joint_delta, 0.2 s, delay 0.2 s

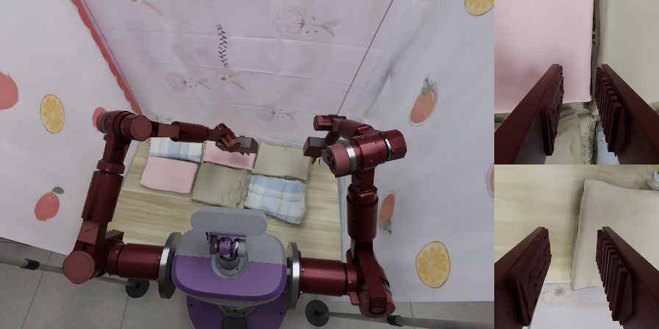R joints -114 -105 102 -105 15 -42 6, 507 -316 142, 1 6 -100, -1 100 6, 27. L joints 151 -100 -121 -78 -144 22 -42, 545 5 110, 24 -29 -93, -16 -95 26, 19. Camera -89 -45 1228, 45 3 -89, 8 -100 1

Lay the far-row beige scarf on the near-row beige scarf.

R427499503540477531573499 L554458499570513479487499
